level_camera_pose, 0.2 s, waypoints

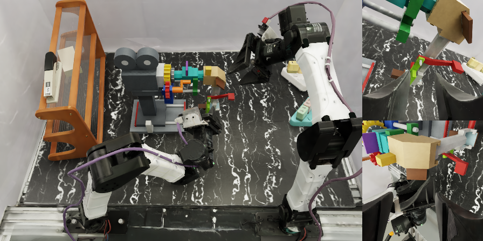R 145 627 536, -71 65 27, 68 74 0, 60. L 54 734 483, 0 -12 99, 89 -46 -6, 32. Camera 921, -3 85 52, 100 4 0
R536657384429565527568574500060 L514683371500488599589454494032

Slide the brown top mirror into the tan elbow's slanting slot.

R541659385431566530568573495060 L513683371501488599593464495039
